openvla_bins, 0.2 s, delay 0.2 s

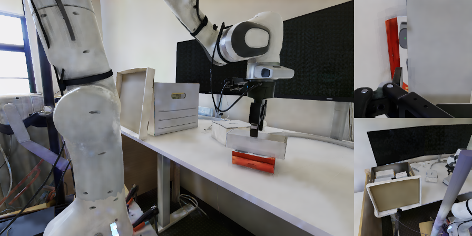R 257 50 554, -1 98 19, 56 -16 81, 87. Camera 253, 0 -98 -19

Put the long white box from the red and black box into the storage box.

128 131 129 128 128 128 255
